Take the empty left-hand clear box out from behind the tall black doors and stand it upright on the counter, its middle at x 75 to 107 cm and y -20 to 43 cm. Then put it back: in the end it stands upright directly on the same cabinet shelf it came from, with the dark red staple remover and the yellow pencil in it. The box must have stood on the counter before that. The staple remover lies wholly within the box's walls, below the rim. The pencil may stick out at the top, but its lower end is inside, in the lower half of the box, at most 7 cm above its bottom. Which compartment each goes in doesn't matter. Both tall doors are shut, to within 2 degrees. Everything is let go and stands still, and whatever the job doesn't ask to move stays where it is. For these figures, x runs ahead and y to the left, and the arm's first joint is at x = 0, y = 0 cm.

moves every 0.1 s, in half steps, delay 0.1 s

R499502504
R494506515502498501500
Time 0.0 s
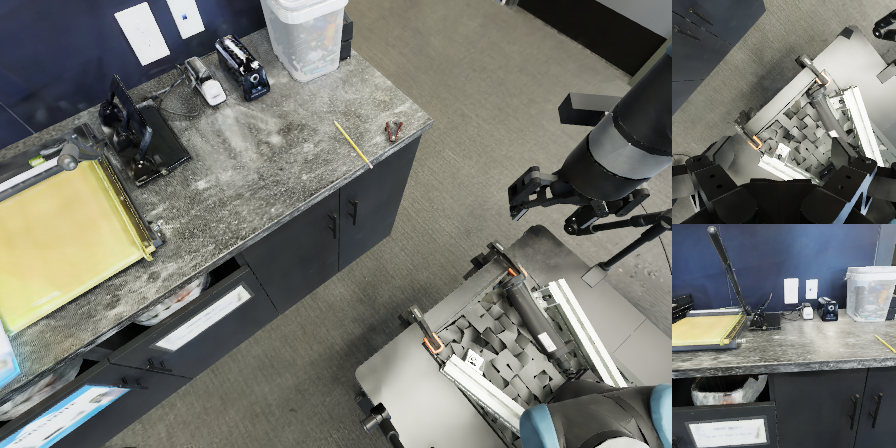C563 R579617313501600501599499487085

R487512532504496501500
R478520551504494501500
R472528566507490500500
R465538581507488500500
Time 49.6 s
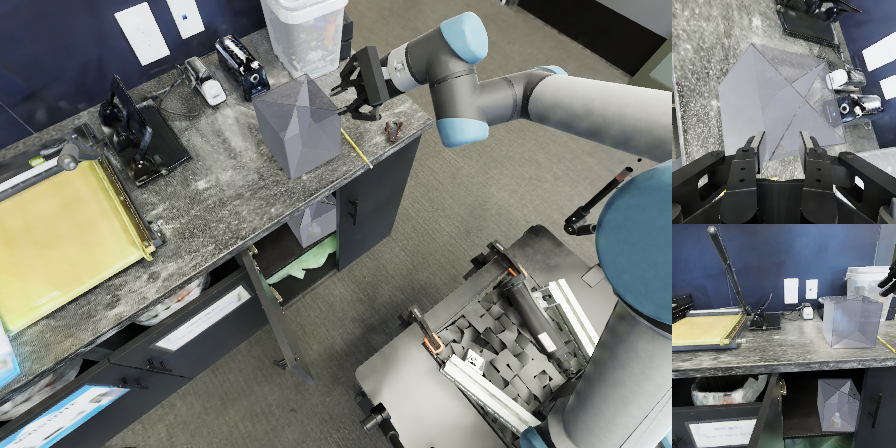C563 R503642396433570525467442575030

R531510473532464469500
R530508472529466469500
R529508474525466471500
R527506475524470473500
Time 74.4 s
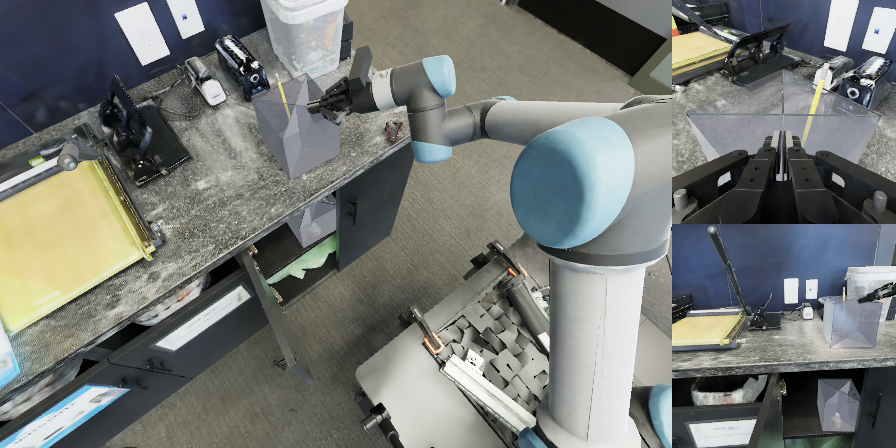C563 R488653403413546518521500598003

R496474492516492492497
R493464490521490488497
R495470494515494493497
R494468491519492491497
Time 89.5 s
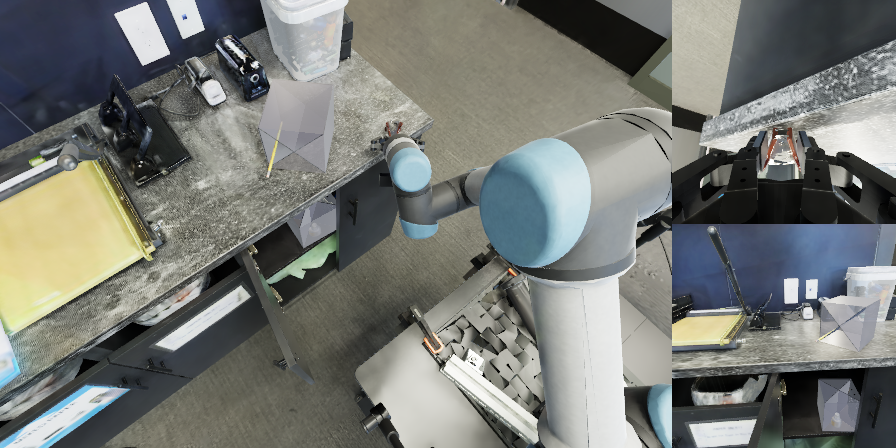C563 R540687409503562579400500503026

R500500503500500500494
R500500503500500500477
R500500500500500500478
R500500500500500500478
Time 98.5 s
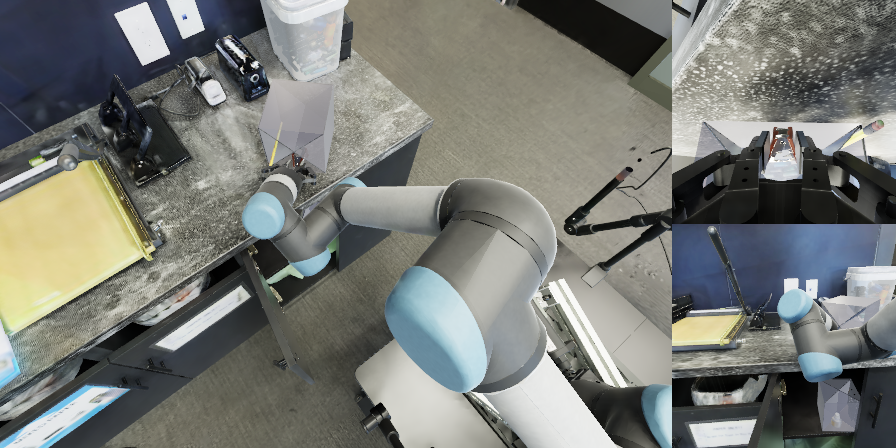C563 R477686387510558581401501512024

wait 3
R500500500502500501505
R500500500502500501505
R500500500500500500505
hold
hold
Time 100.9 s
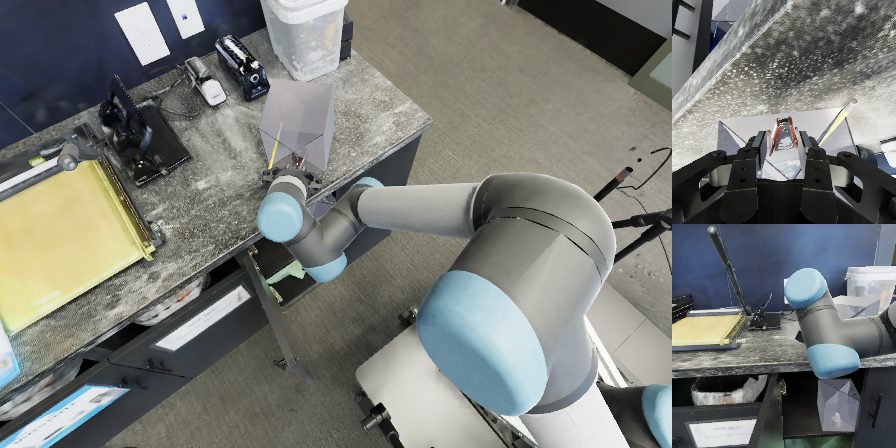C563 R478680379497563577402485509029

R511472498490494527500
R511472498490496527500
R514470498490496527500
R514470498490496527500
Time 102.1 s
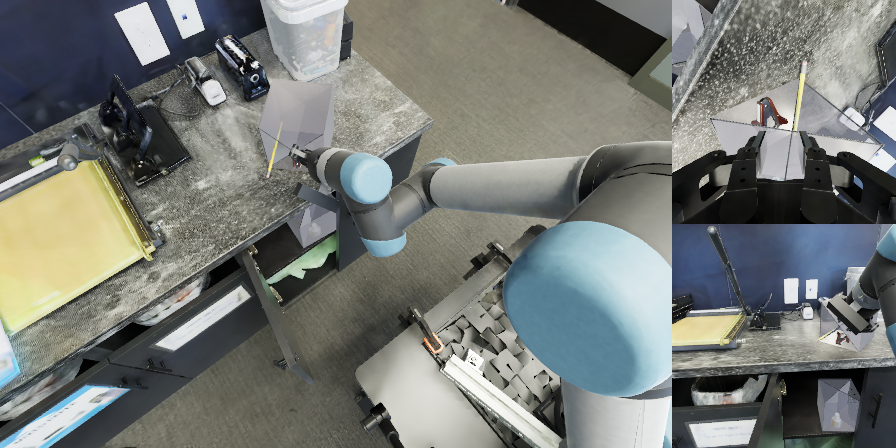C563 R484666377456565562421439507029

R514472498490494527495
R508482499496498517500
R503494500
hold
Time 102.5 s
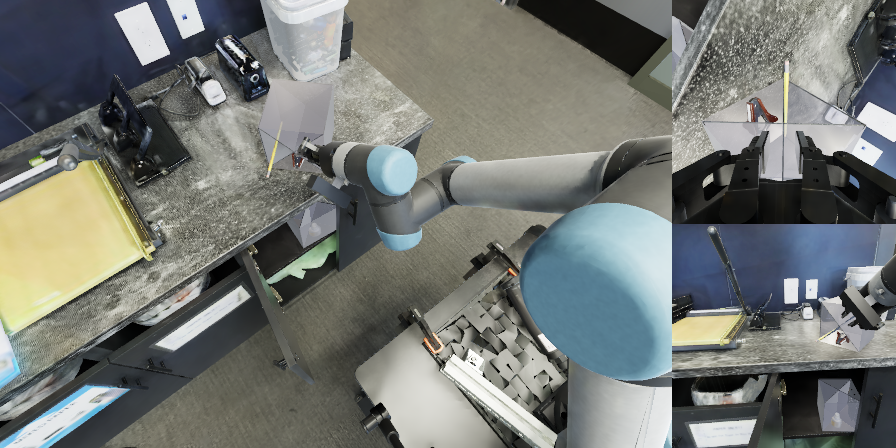C563 R485663377446561558430429508024

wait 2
R497502510
R495506521
R493508527500502500500
R493512527
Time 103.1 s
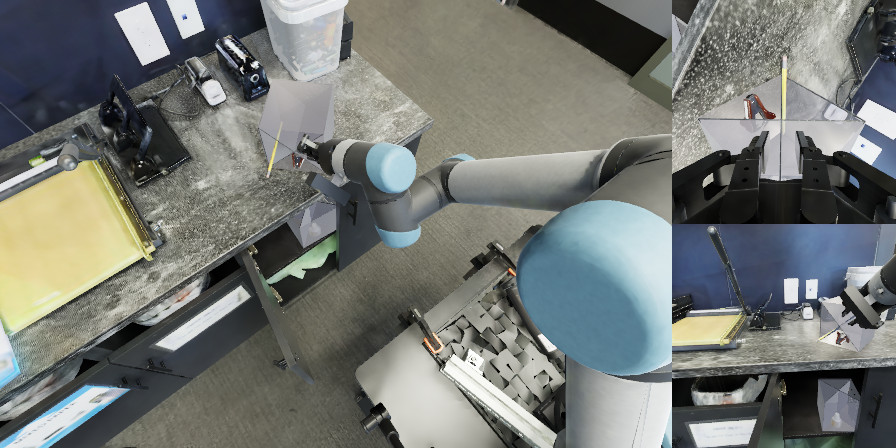C563 R485662379446560558430429508024

R494514530498504499500
R495514521
R498512516498502499494
R499510512500500500494
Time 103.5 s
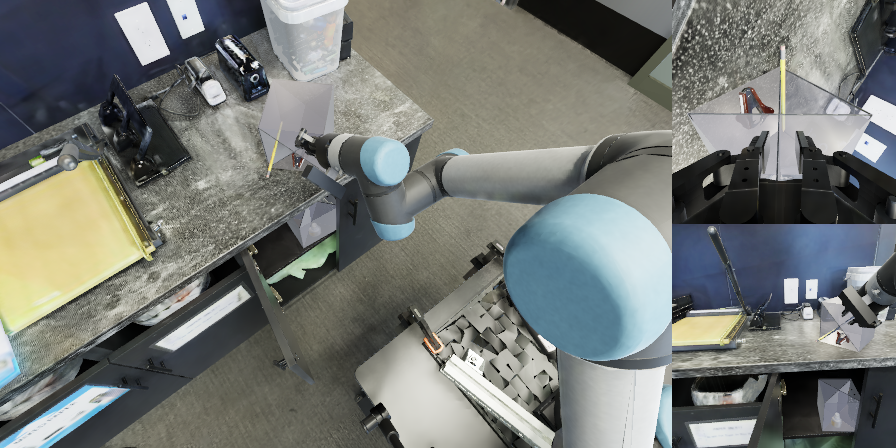C563 R484663383447561559430429510024

R500512514500500500492
R498512513
R499510509498500499493
R498510506498500499495
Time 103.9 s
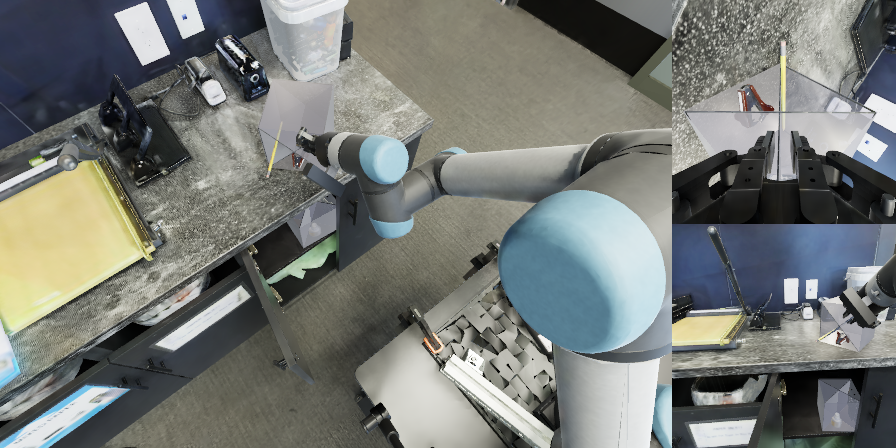C563 R483664385446560559430429510015

R500510503498500499491
R499508504500500500495
R499506502500500500491
R499506502500500500495
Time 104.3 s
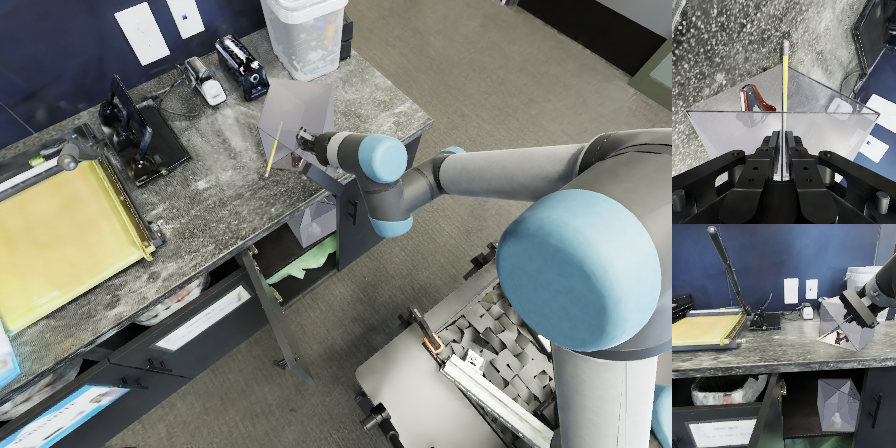C563 R483665386447561559430429510006

R499506502498500499494
R499506502
R499504502
R500504500
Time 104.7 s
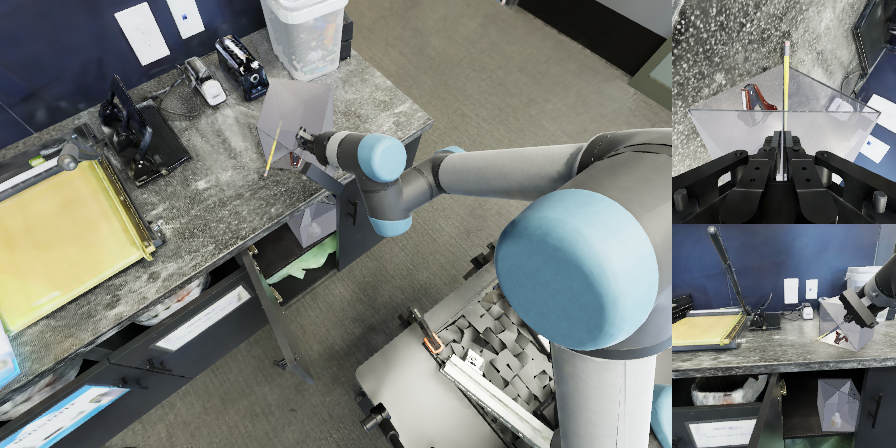C563 R483665386447561559430429510003

R500504500
R501504498
R501504498
R501504498
R500504500
R500504500
R500504500
R501500498
R501494498
R501482498493502503497
R502472497488504506497
R502462497486506510497
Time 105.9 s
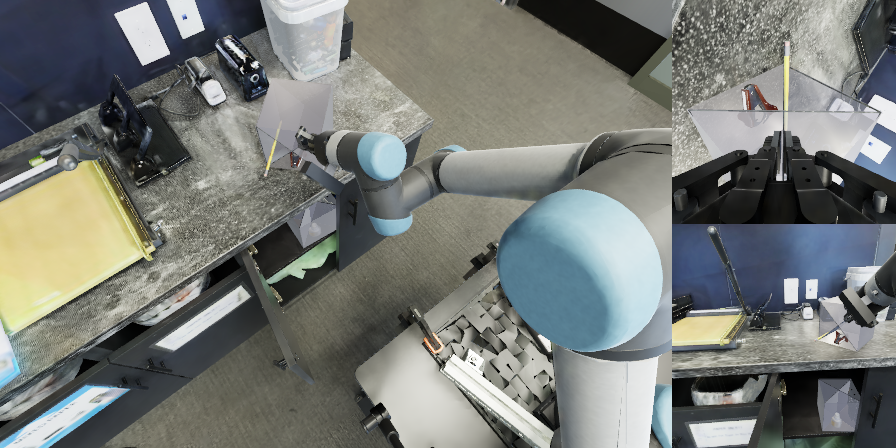C563 R483664386447562557430429512003

R501458498486506510497
R502466501493506507497
R502462501493506507497
R502458501489506509497
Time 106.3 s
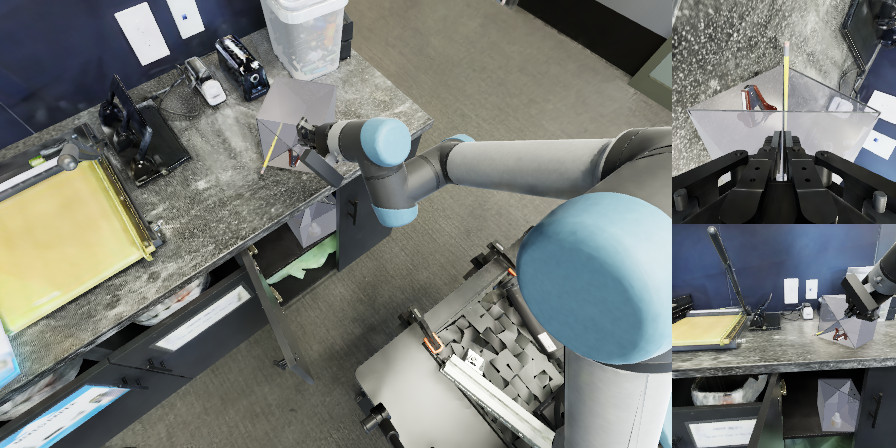C563 R483660385446565554434428521003

R503450500485508511497
R502456501487506511497
R502454501490506510497
R502452504486506512497
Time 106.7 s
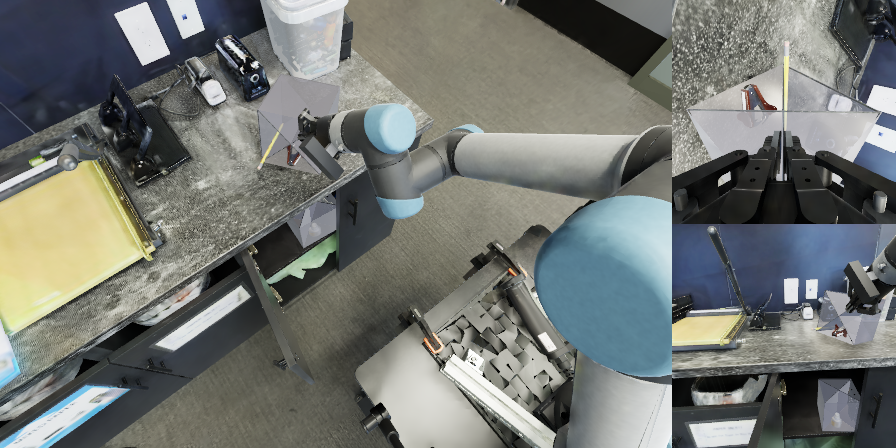C563 R484656385445567550439427530003

R503444502484508513497
R502456504489506509497
R503456502490506510497
R504454505487508511497
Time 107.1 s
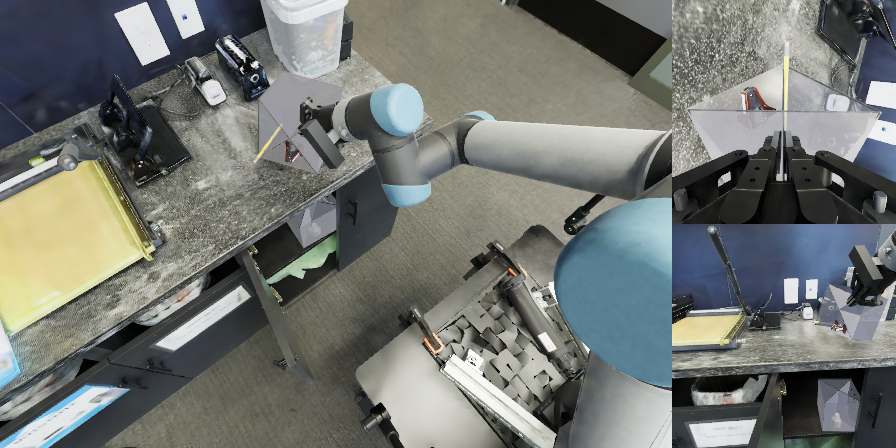C563 R484651384443569545444427540003

R505448503484510513497
R505448503481510513497
R507448505481510516497
R507452505482508514497
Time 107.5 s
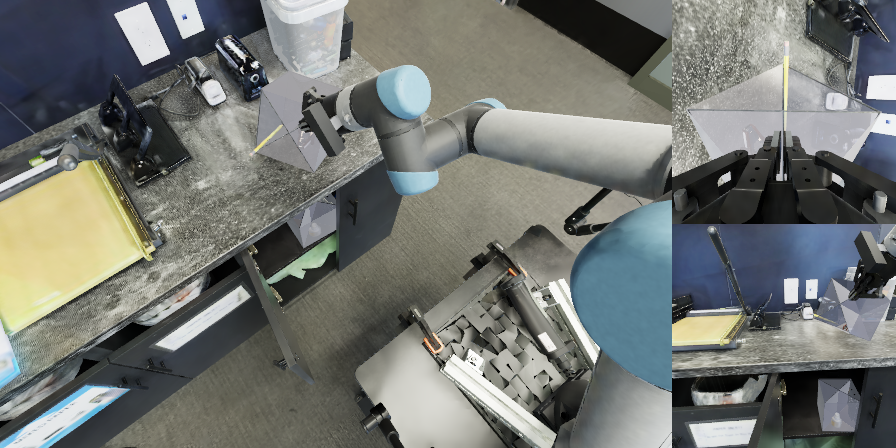C563 R485646385441570540451429552003

R507452505482510514497
R507452505480512515497
R507456505484510513497
R507458505484508513497
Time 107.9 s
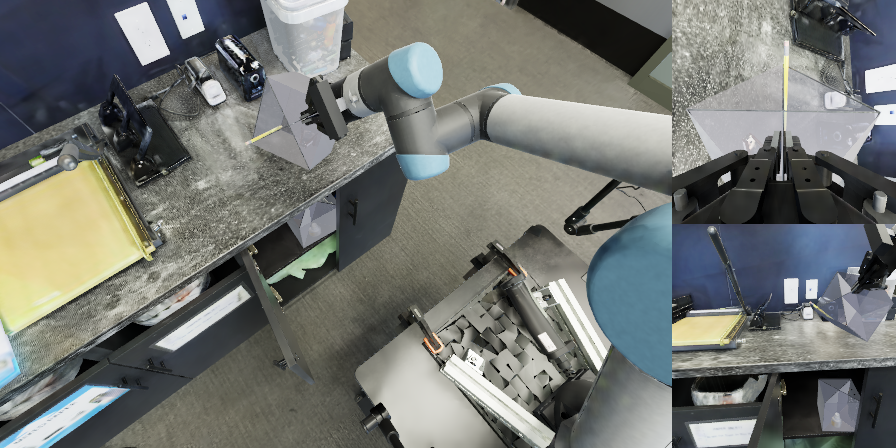C563 R486641385438570534461434564003

R508458506480510515497
R511456508474514519497
R513458506473514520497
R514462508473512520497
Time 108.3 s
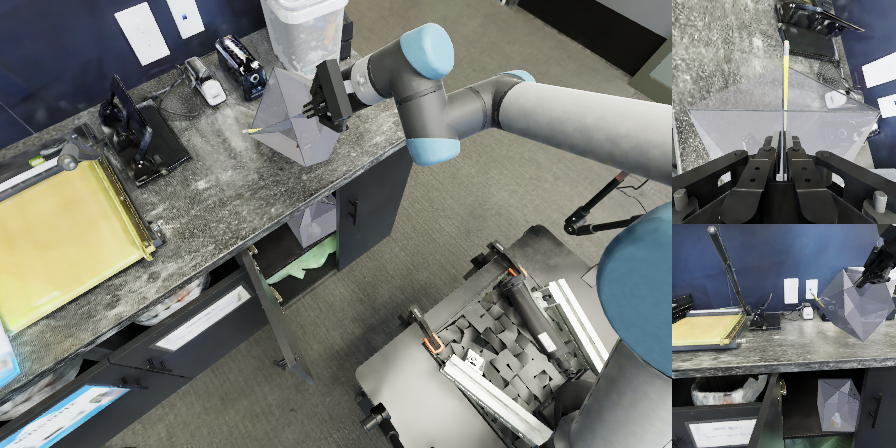C563 R488638386434569528471442576003

R514464508472512519497
R508472506484508513497
R503478502495504507497
R500480503
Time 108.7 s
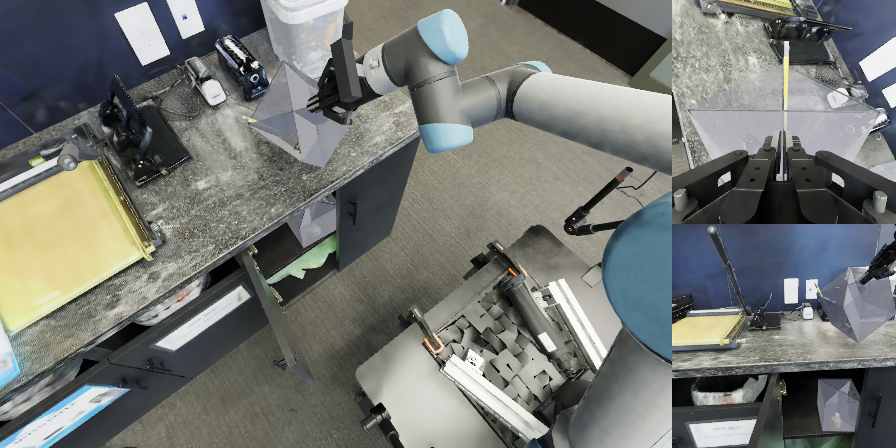C563 R490635386429567522481452586003

R502482501
R500482500
R500482500
R499488502
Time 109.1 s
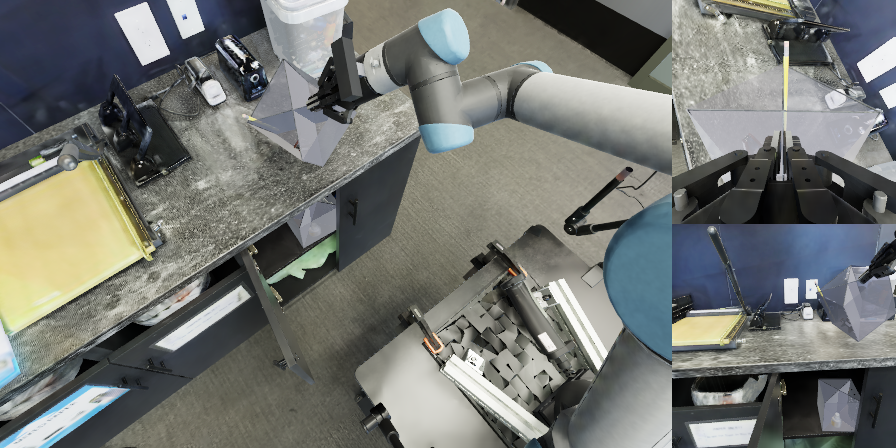C563 R490634387429567522481451585003

R499492502
R500494500
hold
hold
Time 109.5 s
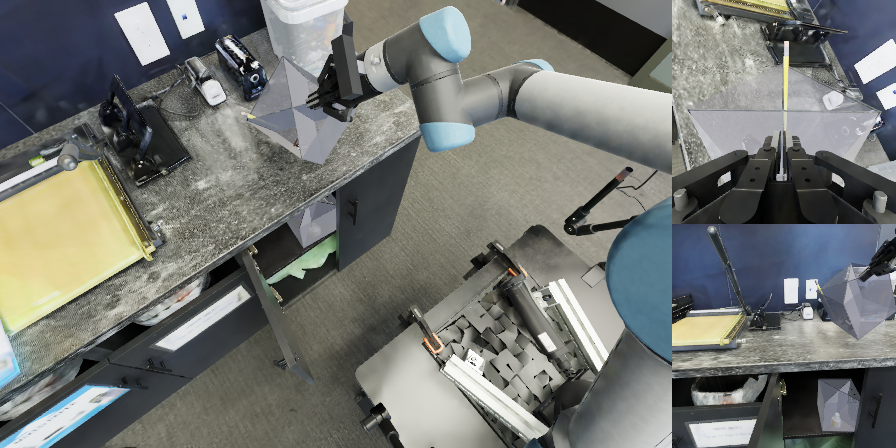C563 R490633387429566523482451585003

hold
hold
R513504489496500499497
R548516460484496498497
R593528414471492499497
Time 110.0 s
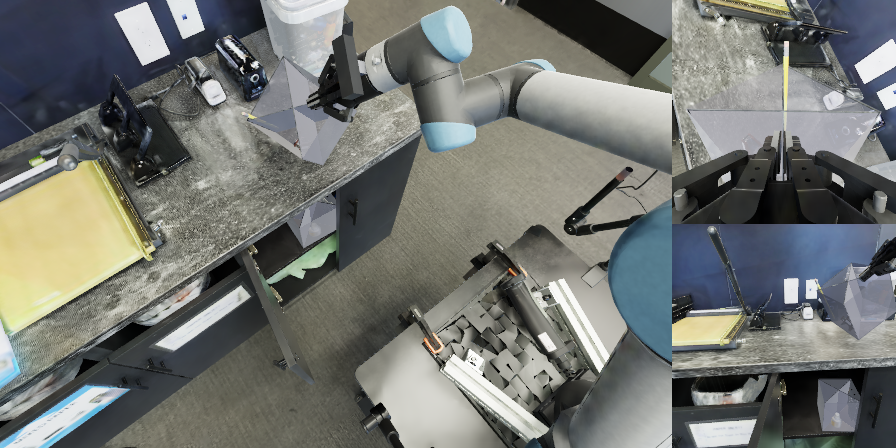C563 R491633385429567522481452586003

R629536366458490504497
R642536328450492511497
R637534308446496521497
R616528305448502525497
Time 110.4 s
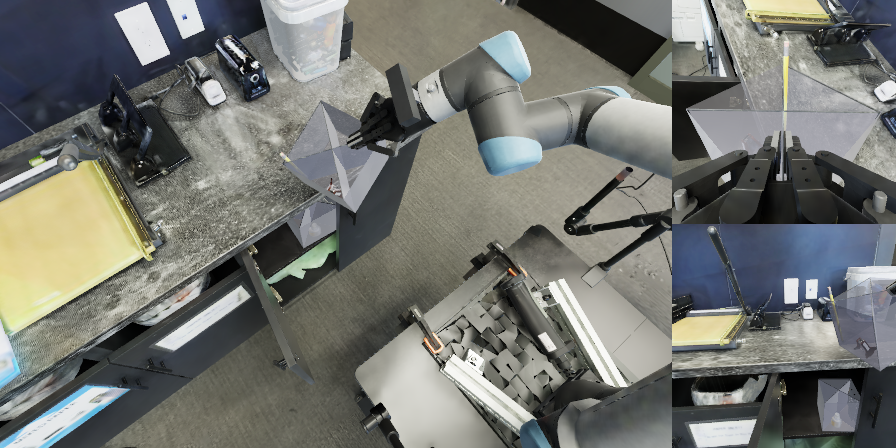C563 R513639361425566500478475594003

R589522323455506529497
R561516359465508524497
R535510409477506518497
R513506460490504507497
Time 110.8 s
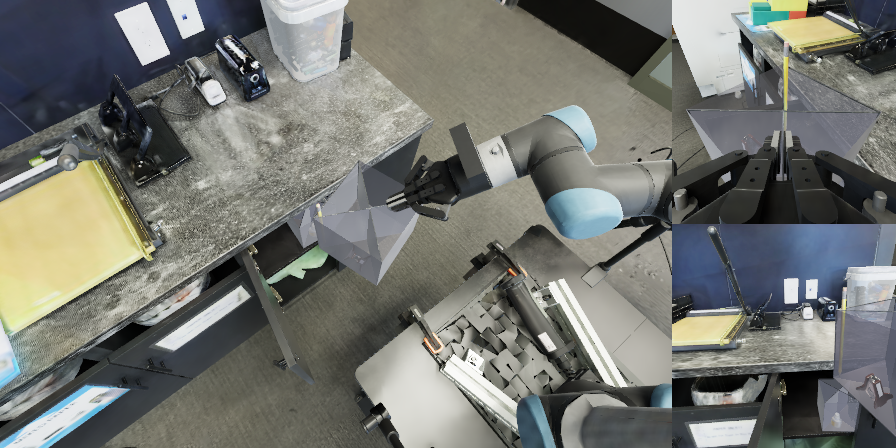C563 R529643331415552487483497599003

R503504490
R500504497
R500504497
R500504497
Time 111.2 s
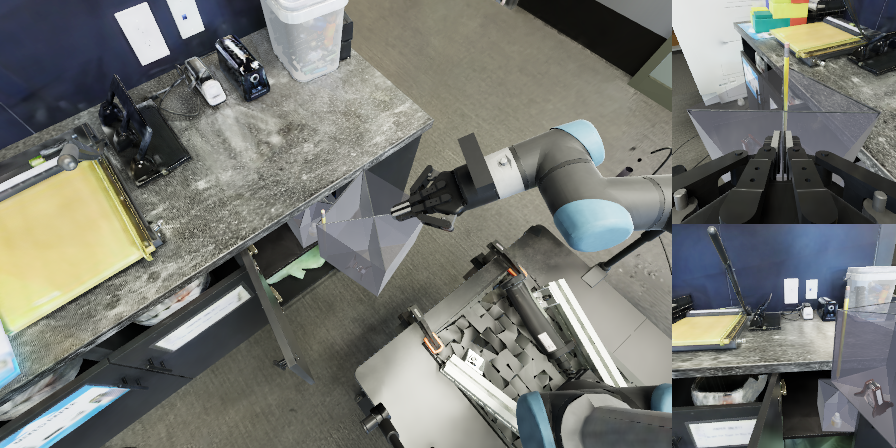C563 R530643329414550487485499599003

hold
hold
hold
hold
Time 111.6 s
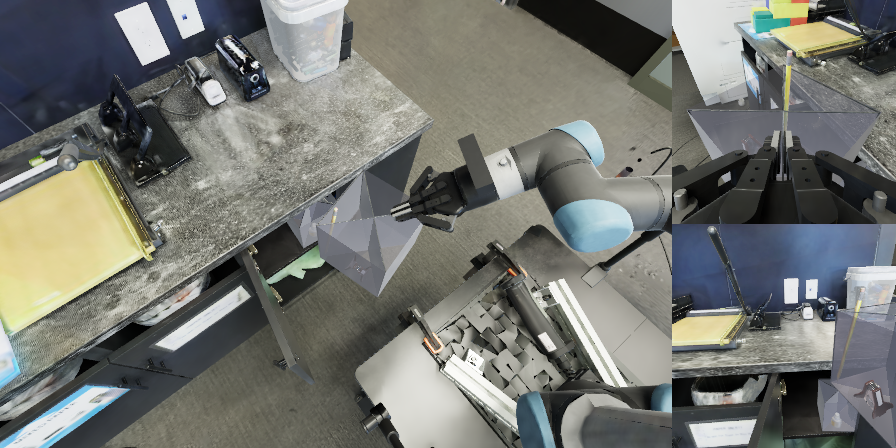C563 R530643328414550487485500599003

hold
R498506503
R495518514498494499497
R491540530500490497497
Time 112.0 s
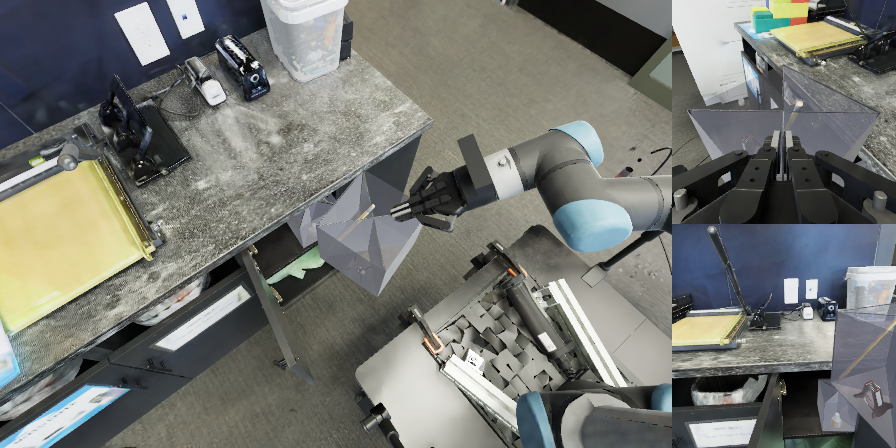C563 R530644329414550486484500599003

R486566547500484497497
R481592558502480497497
R478616563502474497497
R473642562502472497497
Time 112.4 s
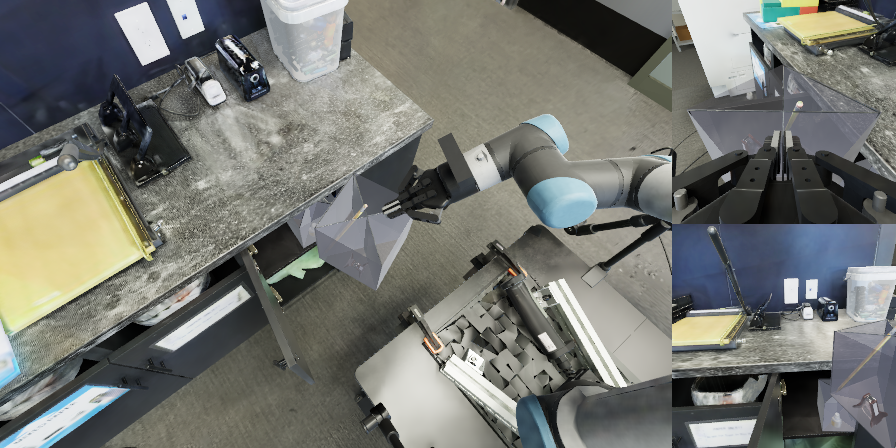C563 R527656337417551478474500597003

R473666555501470498497
R471684544500470500497
R472694529500468500497
R472698512500470500497
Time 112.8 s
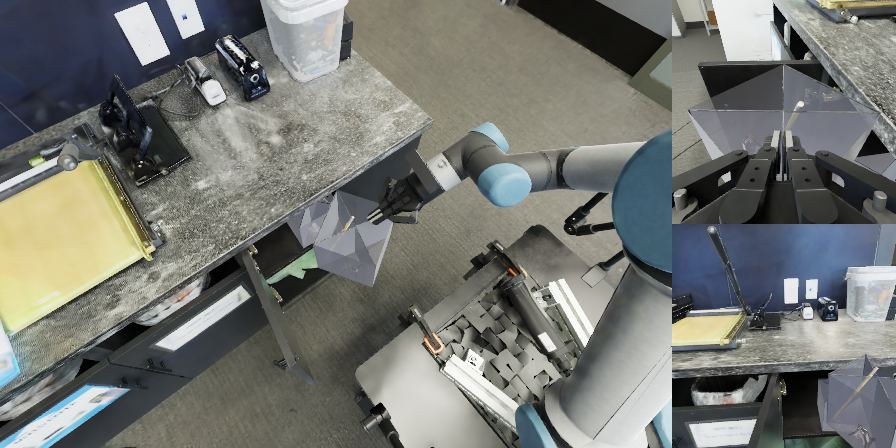C563 R522686346423551463457500590003

R478694497499470502497
R483678483499474502497
R488654479498478503497
R492618477500484503497
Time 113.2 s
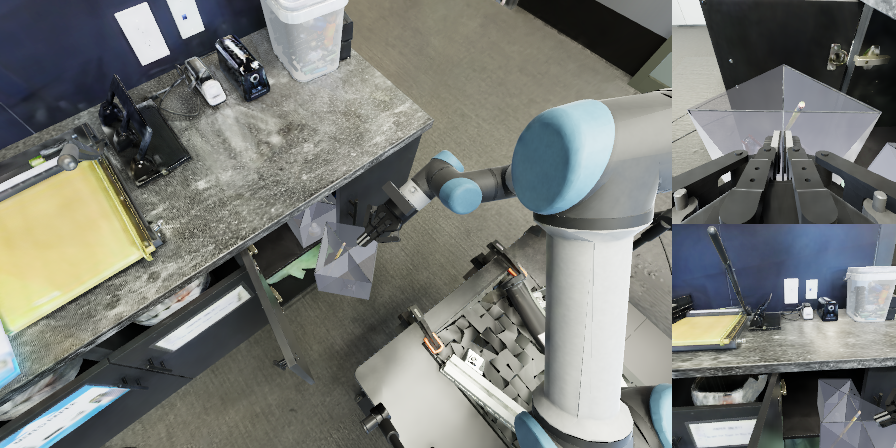C563 R518720345430550450442501582003

R496574485500490503497
R499532492
R498510499
hold
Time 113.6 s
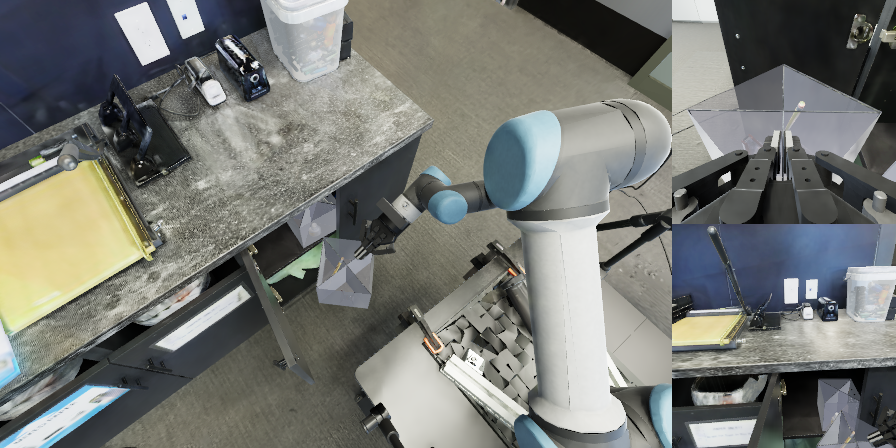C563 R517733343432549446438500578003

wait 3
R490506500500502500497
R478512499500506500497
R471516499500510500497
R470518498500510500497
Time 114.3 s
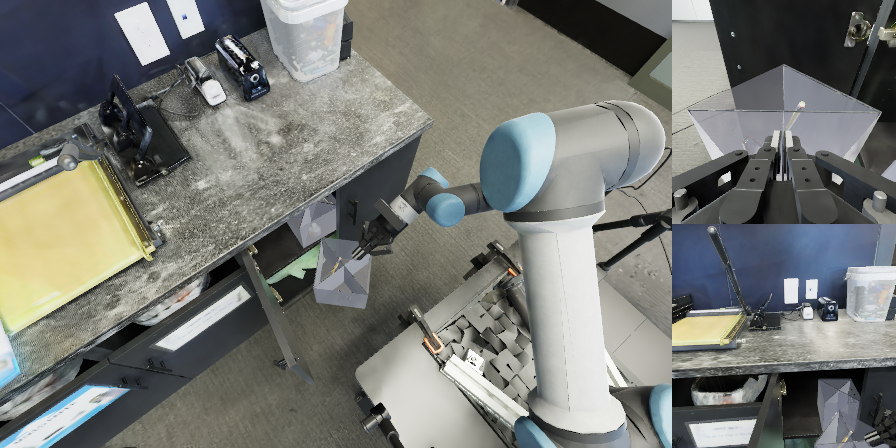C563 R515734343431549447439500579003

R471516499498510499497
R470516498498510499497
R478512499498508499497
R478514497500508500497
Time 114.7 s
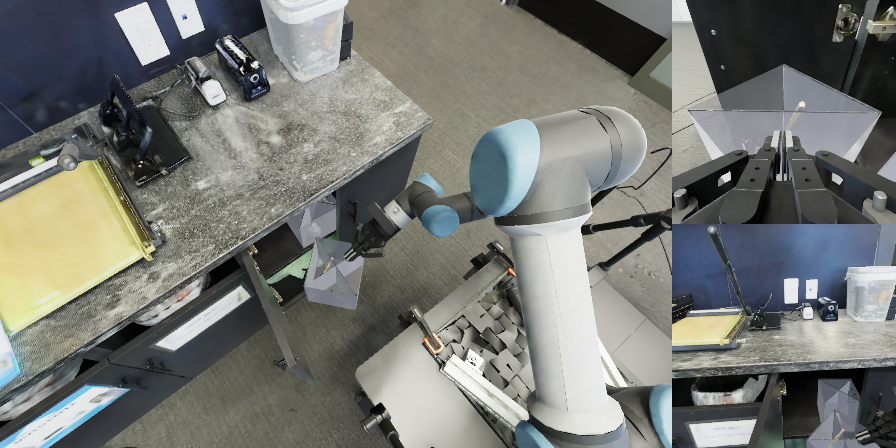C563 R510737343428550452444500583003

R477514498500508500497
R471516499500510500497
R470516501499510502497
R470516501499512502497
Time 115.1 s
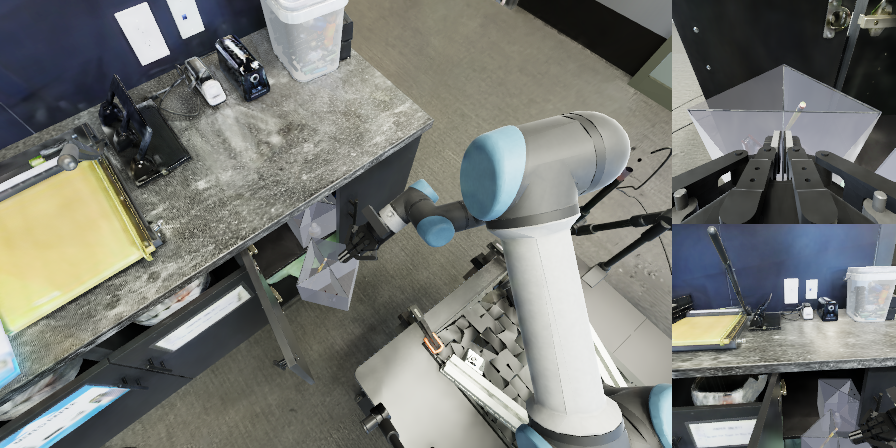C563 R505739343426550456449500586003

R470516501499512502497
R478512499498508499497
R477510501498508499497
R475510504500510500497
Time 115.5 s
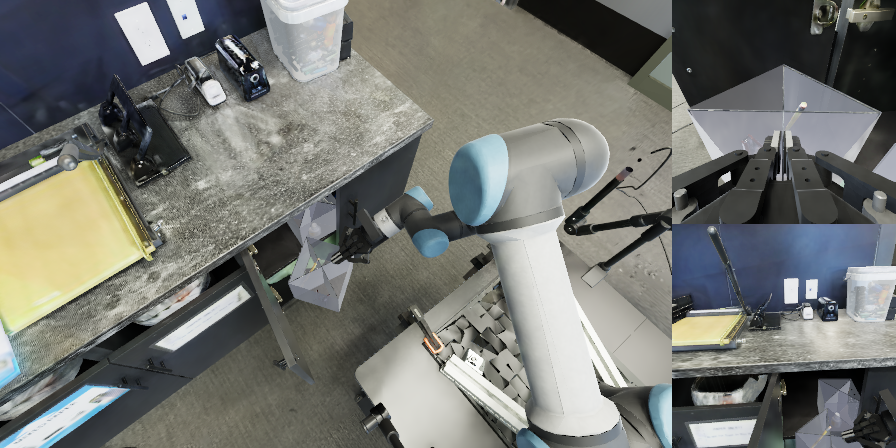C563 R501742343423549460454500589003

R469512505500514500497
R469512505500516500497
R468512504500516500497
R469510505500514500497
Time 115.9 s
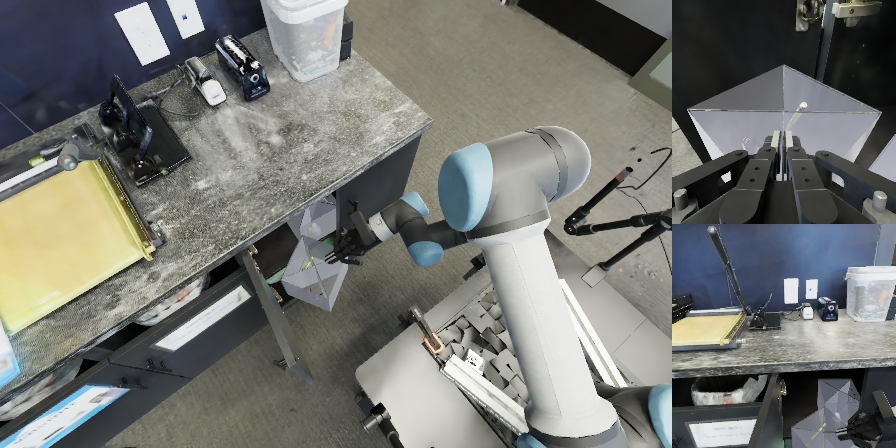C563 R496744344420550467462500592003

R470506508499514502497
R470502511499516502497
R467500511500518500497
R467500511500518500497
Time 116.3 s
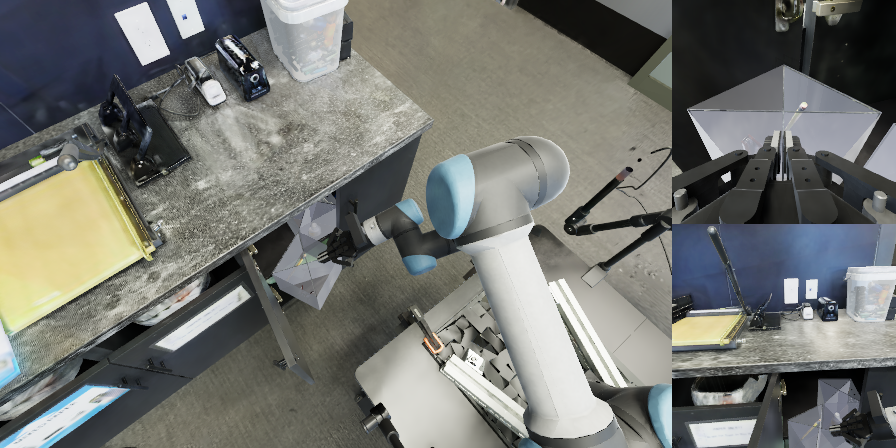C563 R490745346417549475471500596003

R470500511500518500497
R472502512500516500497
R471500514500516500497
R470500515500516500497
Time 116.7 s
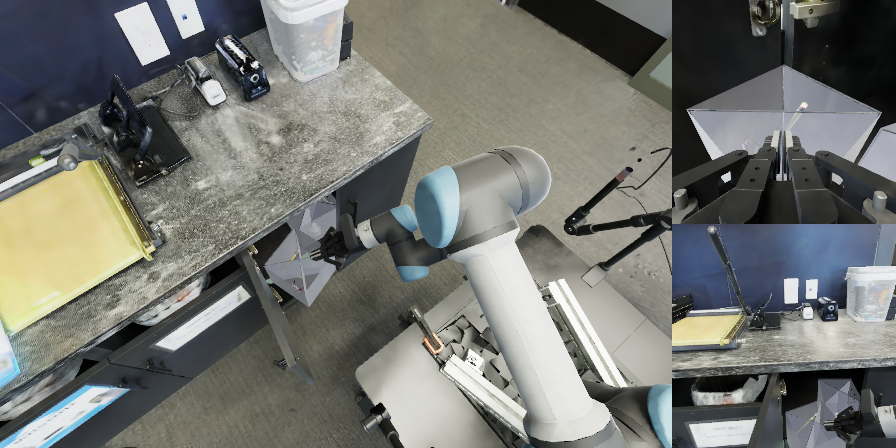C563 R485745348415550484481500598003

R470500515500516500497
R470500515500516500497
R476500513500512500497
R478500514500512500497
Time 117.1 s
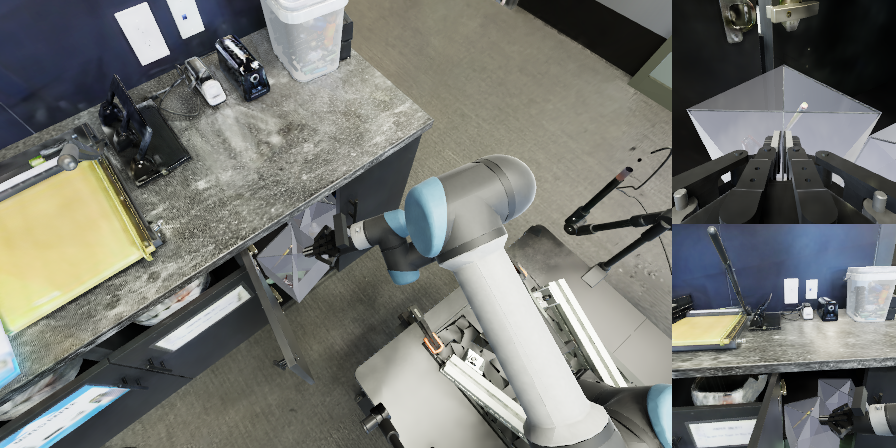C563 R479745350413550492491500600003

R478502517500510500497
R473502520500512500497
R473500520500512500497
R473500520500512500497
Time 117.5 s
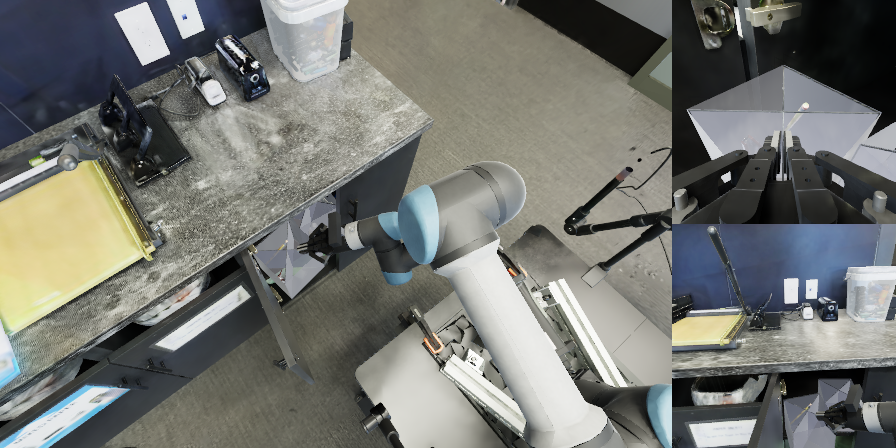C563 R475745353413550498498500600003

R473500520500512500497
R480500515500508500497
R481500516500506500497
R479500519500506500497
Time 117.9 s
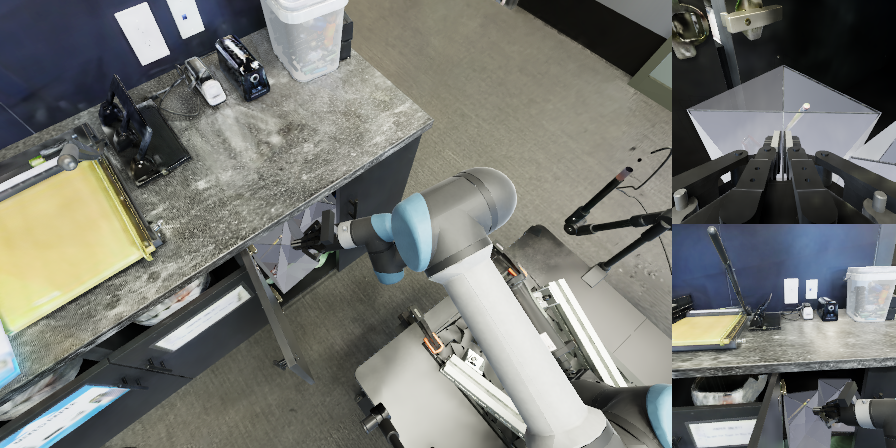C563 R471745357413550504504500600003

R475500524500508500497
R475500524500508500497
R477500523500508500497
R475500524500508500497
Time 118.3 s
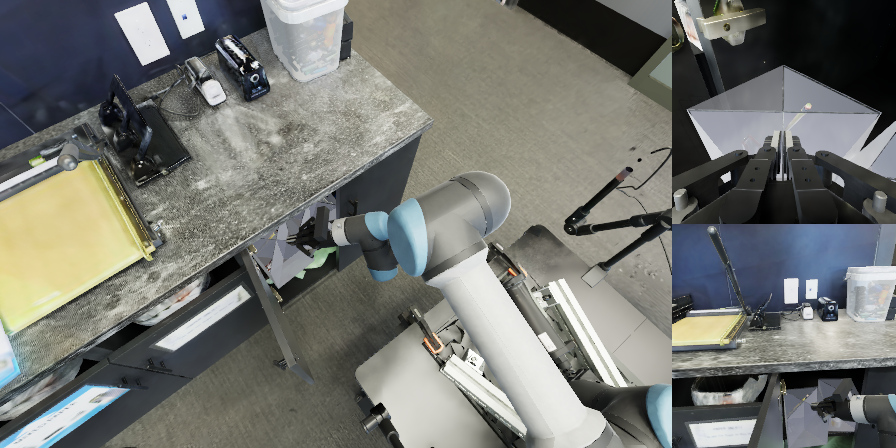C563 R467745361414550507509500600003

R484500516
R484500516
R483500517500504500497
R477500523500506500497
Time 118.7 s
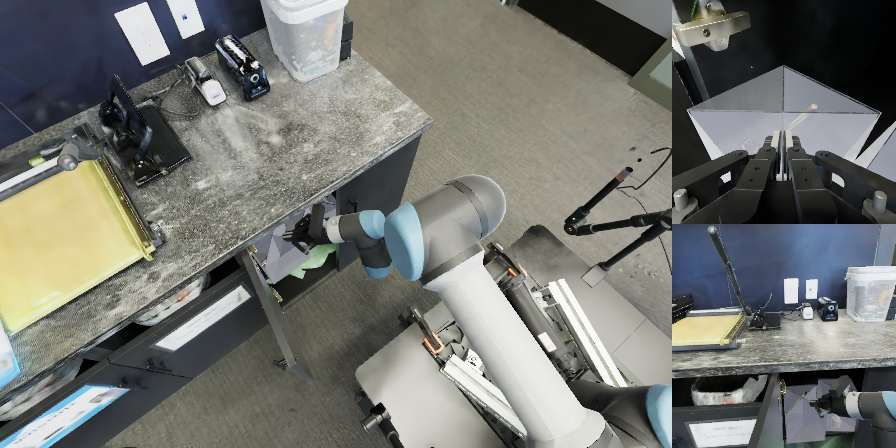C563 R463745364414550510512500599003

R484502516
R484502516
R482504519500502500497
R477504525500504500497
